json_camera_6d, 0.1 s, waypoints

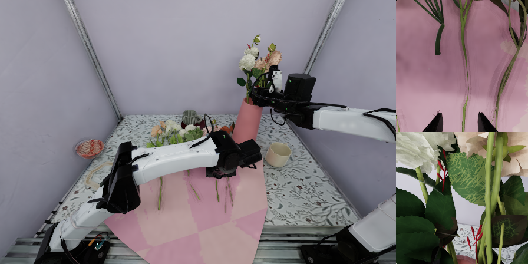R 245 -171 620, -37 -50 78, 92 -8 38, 44. L 75 147 578, -3 33 94, 100 -2 4, 36. Camera 579, -1 -77 -64
{"right": {"position": [0.245, -0.171, 0.620], "rotation": [0.128, -0.862, -0.490, 0.922, -0.079, 0.379], "gripper": 0.044}, "left": {"position": [0.075, 0.147, 0.578], "rotation": [-0.030, -0.945, 0.326, 0.999, -0.017, 0.041], "gripper": 0.036}}

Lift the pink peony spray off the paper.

{"right": {"position": [0.258, -0.155, 0.593], "rotation": [0.116, -0.862, -0.494, 0.924, -0.089, 0.372], "gripper": 0.045}, "left": {"position": [0.081, 0.156, 0.607], "rotation": [-0.032, -0.950, 0.312, 0.999, -0.022, 0.033], "gripper": 0.035}}
